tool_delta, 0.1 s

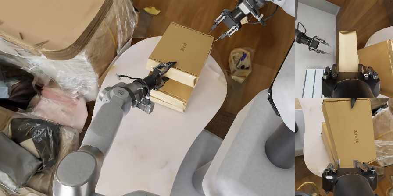R 267 1034 621, -45 89 -11, -69 -26 68, 39. L 98 1036 476, 67 42 61, -18 89 -42, 56. Camera 1352, 0 95 33, 100 0 0

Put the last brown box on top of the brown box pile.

R500500500500500500509 L500504500500500500513
